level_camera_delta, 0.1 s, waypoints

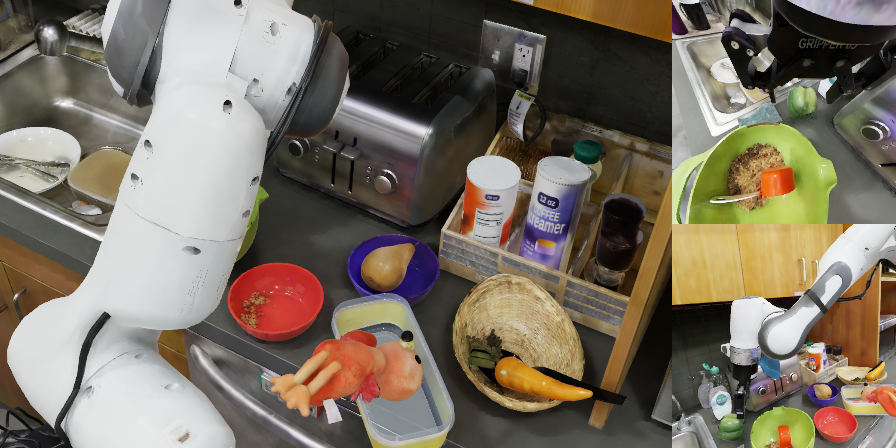R -209 846 1132, 0 98 21, 92 -8 38, 86. Camera 978, 0 68 74, 100 0 0

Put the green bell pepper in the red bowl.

R507529558494486501501
